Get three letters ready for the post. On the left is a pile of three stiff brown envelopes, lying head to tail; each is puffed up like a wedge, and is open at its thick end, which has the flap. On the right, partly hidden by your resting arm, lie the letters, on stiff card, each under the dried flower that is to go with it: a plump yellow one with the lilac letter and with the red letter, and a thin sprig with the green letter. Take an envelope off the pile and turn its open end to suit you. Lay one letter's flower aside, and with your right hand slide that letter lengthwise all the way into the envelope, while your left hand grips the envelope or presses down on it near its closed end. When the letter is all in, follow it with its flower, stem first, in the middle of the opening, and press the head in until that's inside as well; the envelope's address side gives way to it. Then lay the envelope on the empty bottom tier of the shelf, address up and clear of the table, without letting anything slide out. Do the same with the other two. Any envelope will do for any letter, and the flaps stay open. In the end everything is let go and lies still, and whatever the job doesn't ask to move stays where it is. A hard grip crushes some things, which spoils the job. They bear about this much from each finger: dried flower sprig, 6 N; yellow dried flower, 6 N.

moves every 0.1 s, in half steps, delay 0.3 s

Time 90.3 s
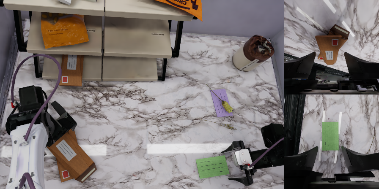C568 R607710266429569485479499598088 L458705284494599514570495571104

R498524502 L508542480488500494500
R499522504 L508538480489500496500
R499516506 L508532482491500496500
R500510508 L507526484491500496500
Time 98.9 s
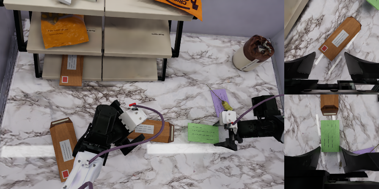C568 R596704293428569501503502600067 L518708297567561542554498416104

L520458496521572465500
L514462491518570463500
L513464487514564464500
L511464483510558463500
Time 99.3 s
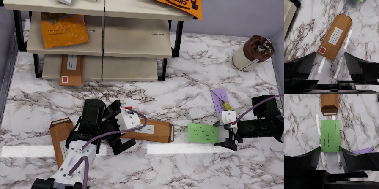C568 R596704293428569501503502600067 L519708297580553526532498405104

L512464489509548467500
L510462500509538467500
L509462496508524472500
L509460494505514476500
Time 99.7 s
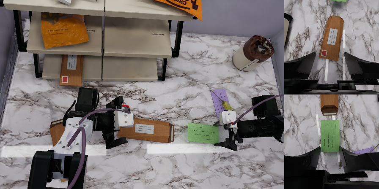C568 R596704293428569501503502600067 L519708299589546504505498400104

L508460492503506479500
L508460500504502481500
L508462508506500480500
L509464510506500480500
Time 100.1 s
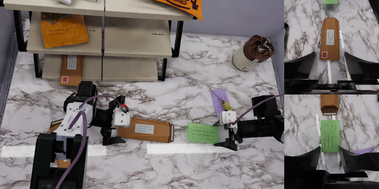C568 R596704293428569501503502600067 L519708297590542494494499400104

L507466511506498482500
L506474507503498487500
L507484503500498492500
L504490501
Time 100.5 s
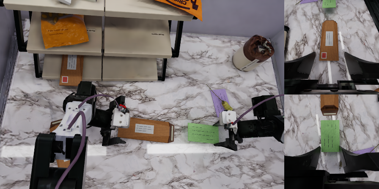C568 R596704293428569501503502600067 L520705298592538495494501400104

L502494500
hold
hold
hold
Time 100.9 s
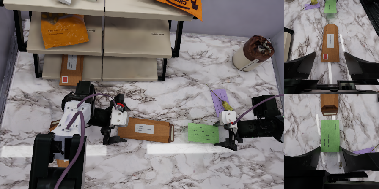C568 R596704293428569501503502600067 L520704298594534495494502400104

L496514501502502500500
L494528501502504500500
L494528501
L494536501
L494538501
L497538503
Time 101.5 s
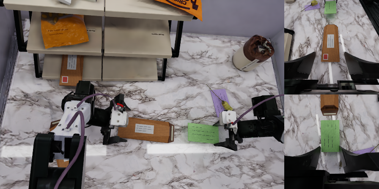C568 R596704293428569501503502600067 L520705298594534495493503400104

L497538503498500500500
L497530505
L497528503
L496530501498500500500
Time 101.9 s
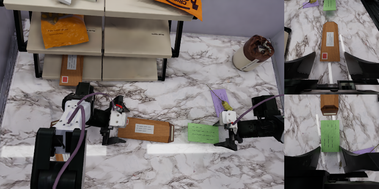C568 R596704293428569501503502600067 L520708298594534494493501400104

L497536497
L497538495
L497532497
L497526495
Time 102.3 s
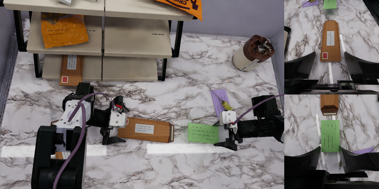C568 R596704293428569501503502600067 L520710299594534494493502400104

L497522495
L496522493
L496522493
L496522493
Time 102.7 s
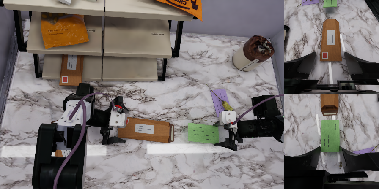C568 R596704293428569501503502600067 L520711299594534494493502400104

L498520492
L499514494
L499510494
L499510494
L499510496
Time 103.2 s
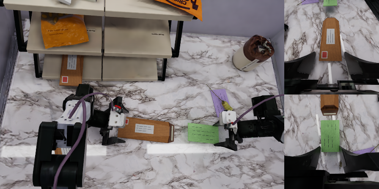C568 R596704293428569501503502600067 L520712299594533494494501400104

L497510497
L497510497
L497510497
L498510498
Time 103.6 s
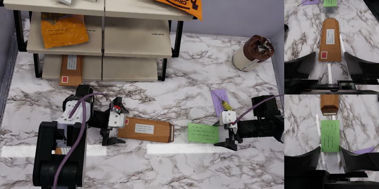C568 R596704293428569501503502600067 L520712298595532494494501400104

L497510497
L498506498
L498502498
L498502498
L498502498
L496502499499502504464
L496504499499502504464
L496502501499502504474
L497502503501500506489
L497502503501500506488
L497502503501500506488
